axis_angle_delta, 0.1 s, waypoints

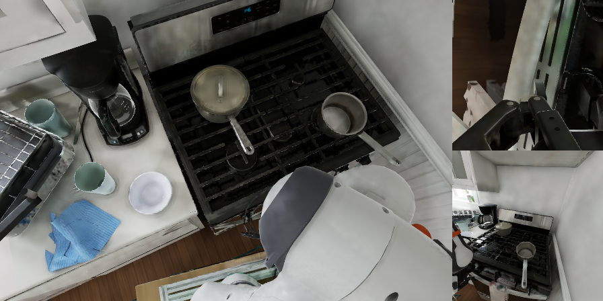R 219 -188 -59, 52 15 -84, 78 32 54, 33. Camera 152 30 894, 33 -11 -94, -24 -97 2

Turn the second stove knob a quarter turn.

position: -1.4 -0.8 3.3; rotation: -0.42 -0.40 -0.81 1.0; gripper: 3.3
